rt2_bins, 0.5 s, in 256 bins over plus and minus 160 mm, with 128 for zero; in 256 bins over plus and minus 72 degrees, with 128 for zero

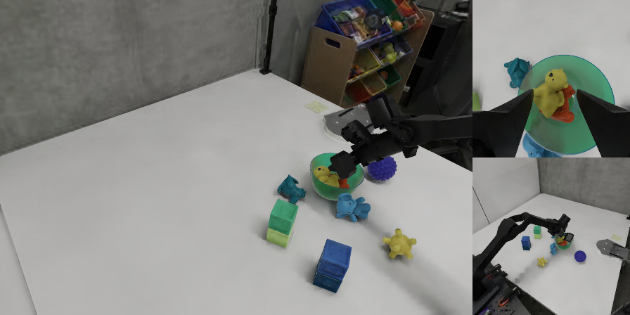R 589 -145 118, 61 6 -79, -1 -100 -9, 56. Camera 299 490 675, 57 -51 -65, -65 -76 2

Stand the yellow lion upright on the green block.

0 135 127 120 128 128 127 85
